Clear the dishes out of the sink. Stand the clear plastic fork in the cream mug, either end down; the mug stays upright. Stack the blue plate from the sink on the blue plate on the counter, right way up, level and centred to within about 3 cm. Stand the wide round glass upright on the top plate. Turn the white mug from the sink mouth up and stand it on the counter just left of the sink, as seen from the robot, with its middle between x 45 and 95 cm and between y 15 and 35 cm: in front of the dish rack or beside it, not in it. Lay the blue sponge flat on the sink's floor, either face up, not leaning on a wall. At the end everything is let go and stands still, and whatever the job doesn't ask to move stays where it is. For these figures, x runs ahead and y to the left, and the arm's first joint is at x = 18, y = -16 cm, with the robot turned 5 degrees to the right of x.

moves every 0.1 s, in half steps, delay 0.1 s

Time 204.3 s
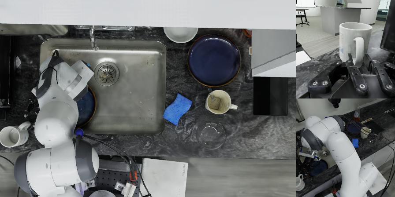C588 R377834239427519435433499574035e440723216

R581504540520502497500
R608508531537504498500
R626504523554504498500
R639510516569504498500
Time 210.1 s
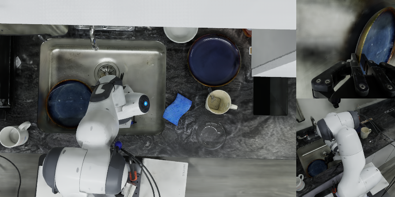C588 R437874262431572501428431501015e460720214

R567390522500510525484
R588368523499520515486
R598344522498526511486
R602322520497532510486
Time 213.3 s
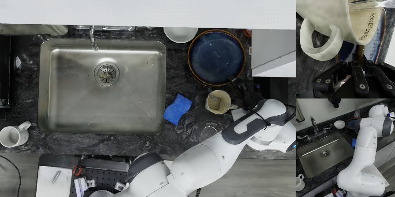C588 R581828287456560567466420550013e509737199

R499520504501488504490
R495504504502490506490
R497494499504492505490
R498490494501494504490
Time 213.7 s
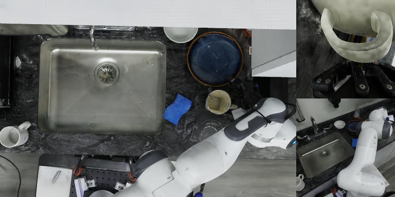C588 R581834288454560565465420548013e512743200

R497490492501494504490
R495490491499494504490
R495490491499494504490
R495490491499494504490
R495490491499494504490
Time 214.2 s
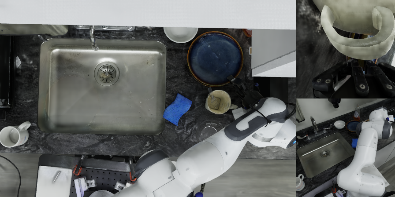C588 R581834289454560565464420548013e513744200

R495490491499496504490
R497490491
R497490492
R499490496
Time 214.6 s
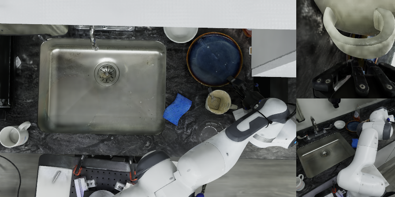C588 R581834288452559565464420547013e513745199

R498490501
R499490504
R499490504
R499490504
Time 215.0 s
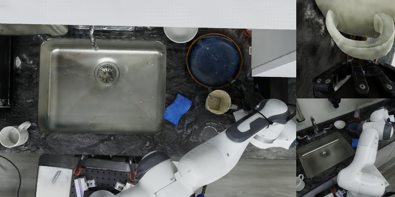C588 R581834287451559564464419547013e514745199

R499492504
R499492503
R498494501
R498496501
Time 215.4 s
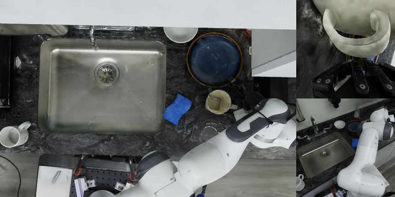C588 R581833287451559564465419548013e514745199

R498496501
R498496501
R498496501
R498496501
R498496501
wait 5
R499506504503500501490
R503510508
R503510508
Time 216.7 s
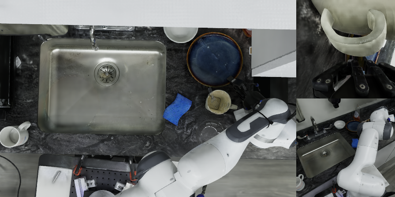C588 R580833288451559564465419547013e513744199

R504510507
R508510504503500501520
R508510504503500501520
R508510504503500501520
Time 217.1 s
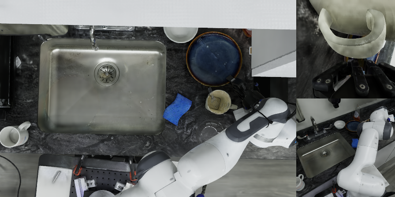C588 R580833288451558565465419547021e514745199

R511514501500500500512
R511514501
R509516501
R506516504
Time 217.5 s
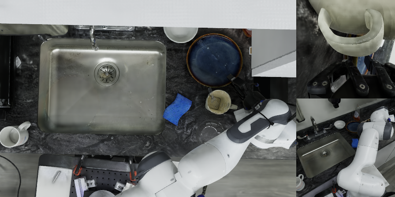C588 R580832288451558565466418546033e514745198

R503514503
R501512504
R499510503
R496508501
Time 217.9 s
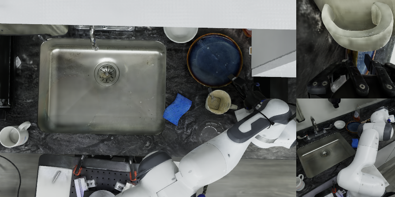C588 R581833288451558565466418546033e515747198

R496508501
R509494482
R521480468
R527462449499502496500
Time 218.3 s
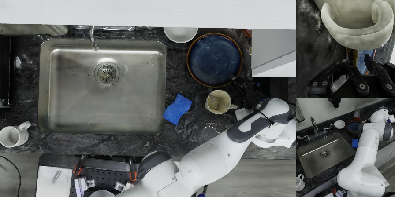C588 R582833288450557565466418546033e515747198

R531444435500502494500
R524416414501506483500
R512392399502508476500
R491370381501510466500
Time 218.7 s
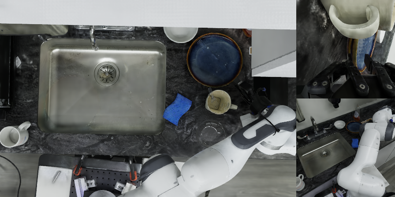C588 R588826281454558567464419546033e514740195

R474360367501514460500
R441372355494518458505
R410388347488520460505
R373422344479522463505
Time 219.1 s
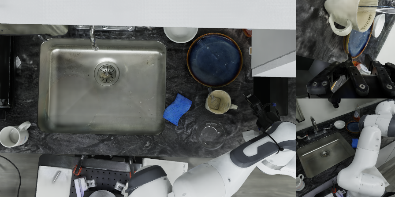C588 R591808266472566569454427551038e502720187

R348448343474524467500
R329478349471526470500
R318498357468528475500
R329514374471526478500
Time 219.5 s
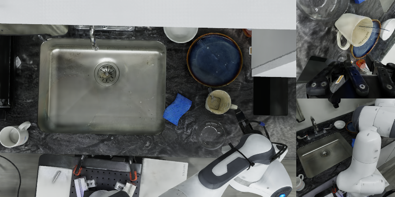C588 R579802251490578561451443565039e483701176

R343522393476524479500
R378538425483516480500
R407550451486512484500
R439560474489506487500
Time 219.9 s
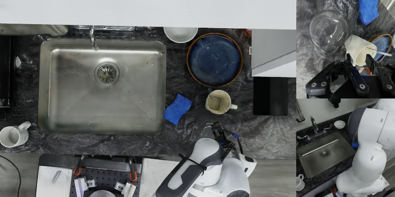C588 R561807239506586551455457578039e468693161

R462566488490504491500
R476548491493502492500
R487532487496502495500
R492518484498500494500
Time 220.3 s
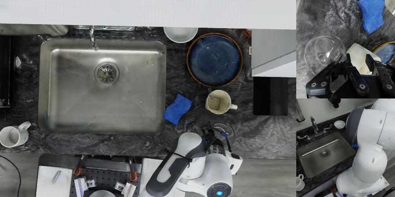C588 R557814240509588547455462581039e467693161

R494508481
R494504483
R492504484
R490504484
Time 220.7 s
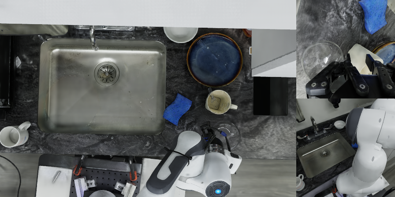C588 R557815239510588546456462581039e467693162

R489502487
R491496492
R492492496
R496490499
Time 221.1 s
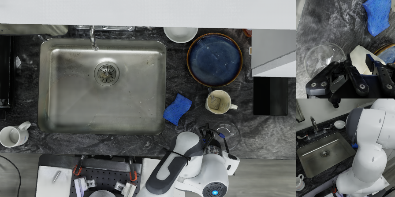C588 R556816238511588546454463581039e467693162

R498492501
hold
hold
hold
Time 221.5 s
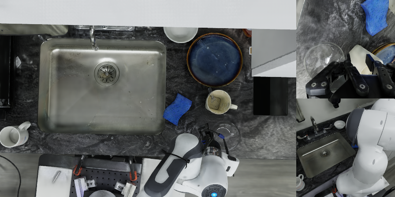C588 R556815238511588547454462581039e466692161

R500504500
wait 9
R531502498
R559502495
R586502492
R603502493
R584512503
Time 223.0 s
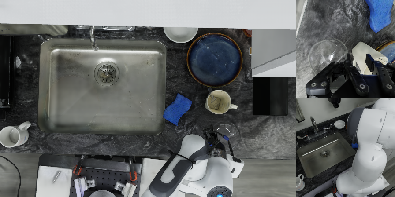C588 R562815236511588547455463581039e468693163

R558524514
R534536525
R520542529
R517544530
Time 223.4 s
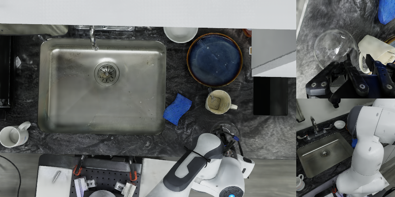C588 R569818237511588546455463581039e473695170

R515542533
R517536530
R517530526
R517520520
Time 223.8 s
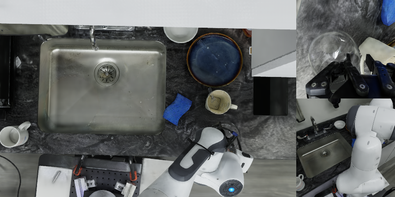C588 R569823239510588546455463581039e476697175

R517510513
R516502509501500497460
R513498508501502497460
R513498508501502497463
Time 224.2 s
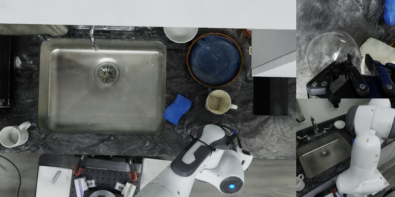C588 R570825241510588546454463581027e477699177

R511498507502502499473
R510500505501500497482
R509502501501500497491
R506502500499500498492
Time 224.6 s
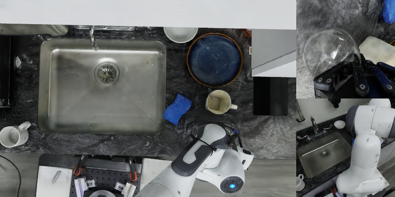C588 R571825242510588547455462581008e477699177

R504502499500500500492
R502502499500500500492
hold
hold
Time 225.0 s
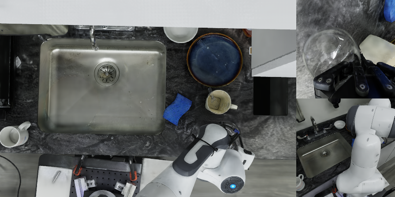C588 R572825242511588547454462581008e478699177

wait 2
R497486499
R497468499
R504438505502500499492
R510408509503500497492
R517364518507500496492
R516332522511500494492
R507324540513500496492
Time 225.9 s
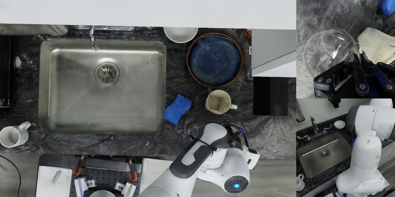C588 R577813244515587547452464580008e475697173

R498328556512500498492
R482354591510500499492
R473378619507502502492
R461412646505504503492
